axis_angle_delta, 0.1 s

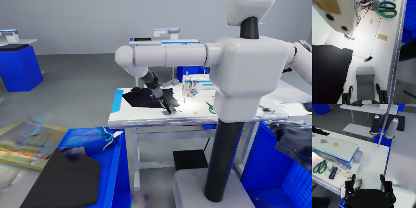R 259 -432 277, 77 30 -57, 36 -93 -2, 70. L 276 298 21, 14 -40 -90, -95 -32 0, 69. Camera -759 459 645, 87 -7 -48, -8 -100 0

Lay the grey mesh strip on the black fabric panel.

left position: -0.2 0.0 -0.1; rotation: 0.70 0.72 0.02 0.1; gripper: 7.0
